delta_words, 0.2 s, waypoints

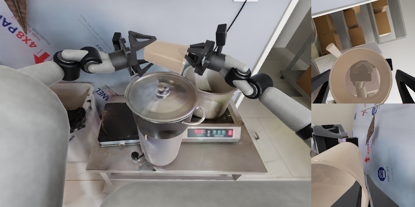R 86 233 474, -93 -18 32, 35 -21 91, 6. L -9 233 465, 92 -9 38, 1 -97 -25, 87. Base. Camera 857, 0 71 70, 100 0 0

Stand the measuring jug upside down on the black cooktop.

R up 2 tipaway 0 close 6 L right 2 near 2 tipaway 0 close 55
